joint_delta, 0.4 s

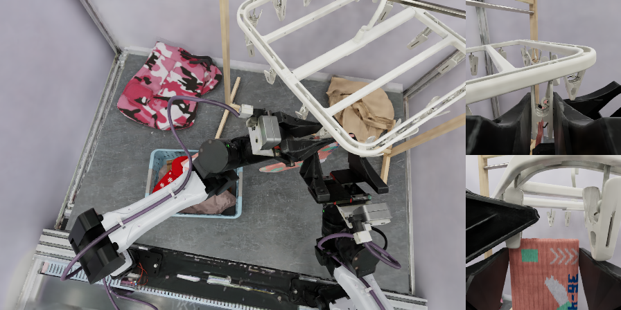R joints 25 68 33 74 7 -7, 336 -165 402, 74 23 64, 29 -96 1, 74. L joints -45 107 88 52 24 -14, 339 -142 445, 26 -83 50, -95 -30 0, 18. Camera 149 0 858, 28 5 -96, 17 -99 0

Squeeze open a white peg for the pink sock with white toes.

R502497499501494505490 L501502501497505498486
